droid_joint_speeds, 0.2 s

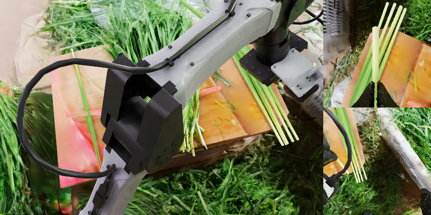R joints -12 76 99 -85 -6 -13, 270 -248 309, 46 2 -89, 3 -100 0, 94. L joints -44 128 127 -78 12 97, 321 -138 148, -1 -27 -96, -62 76 -20, 5. Camera -7 16 688, 43 12 -89, 5 -99 -10

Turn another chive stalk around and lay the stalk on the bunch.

[0.00, 0.00, 0.00, 0.00, 0.00, 0.00, 0.00, -0.21, 0.43, 0.44, -0.08, 0.05, 0.44, 0.96]
